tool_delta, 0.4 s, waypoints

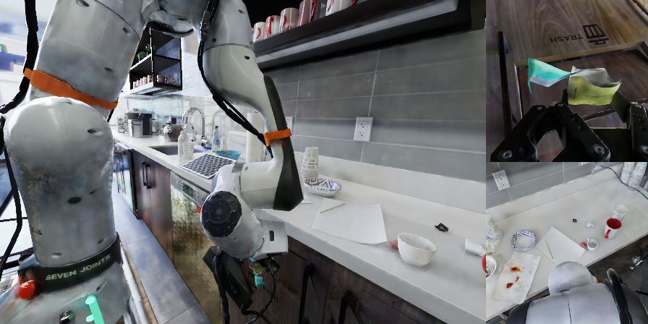R 71 390 502, 30 72 63, -68 -30 67, 58. Camera 289, 1 21 98, 100 -3 0

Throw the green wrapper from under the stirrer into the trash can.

R521495567502487497490
